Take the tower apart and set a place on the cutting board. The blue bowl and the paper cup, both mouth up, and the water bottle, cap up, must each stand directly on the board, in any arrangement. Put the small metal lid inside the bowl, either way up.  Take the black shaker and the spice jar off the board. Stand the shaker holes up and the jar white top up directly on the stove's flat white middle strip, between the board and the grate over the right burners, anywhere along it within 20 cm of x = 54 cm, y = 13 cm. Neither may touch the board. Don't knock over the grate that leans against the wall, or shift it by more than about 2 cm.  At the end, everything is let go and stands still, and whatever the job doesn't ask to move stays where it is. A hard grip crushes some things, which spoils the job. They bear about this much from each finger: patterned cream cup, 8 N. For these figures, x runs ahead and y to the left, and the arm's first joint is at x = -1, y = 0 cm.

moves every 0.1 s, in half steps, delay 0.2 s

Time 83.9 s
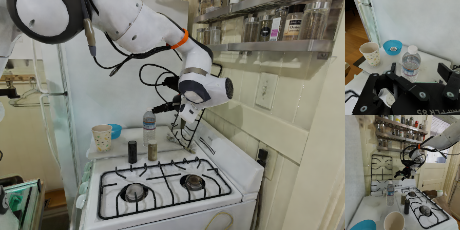C519 R486564451434543561568500573087e437484354

done
